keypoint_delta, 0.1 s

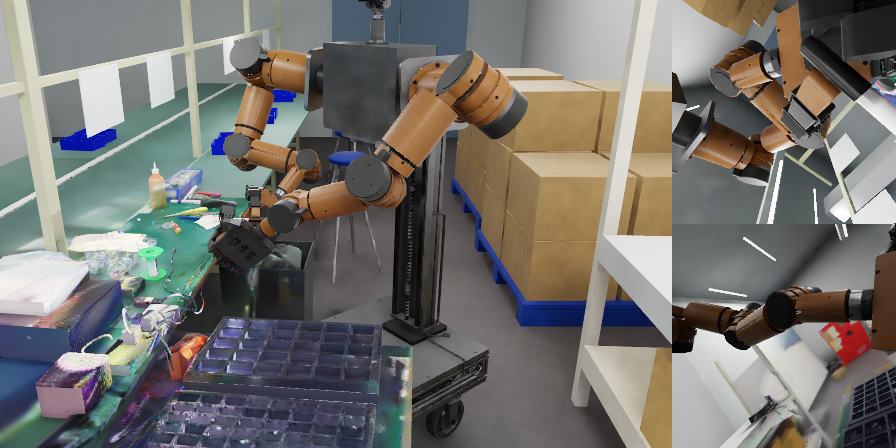R -243 621 1701, 20 -26 -95, 5 -96 27, 8, tips -97 -82 141, -88 -102 140, -51 -98 131, -38 -91 41, -19 -109 34. L -331 611 1688, -18 -34 92, -21 93 31, 32, tips -98 78 145, -92 110 148, -67 126 146, -37 91 42, -18 109 35. Base. Camera 766, 0 34 94, 100 0 0

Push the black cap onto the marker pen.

R499499503501495501501504499t500500500i500500500m500500500r500500500l500500500 L501502495501496499499504502t500500500r500500500l500500500 B500500500
